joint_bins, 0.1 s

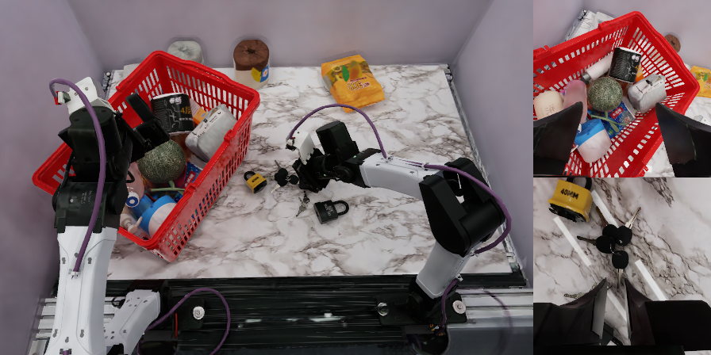R joints 31 101 57 -6 -19 -21, 333 -50 39, 34 59 -73, 86 -52 -2, 25. L joints -2 52 69 -40 -10 -25, 287 311 331, 91 16 -38, 29 -91 31, 104. Camera -162 56 938, 49 -1 -87, -2 -100 0

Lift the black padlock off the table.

128 129 127 131 128 128 59 128 128 128 128 128 128 255
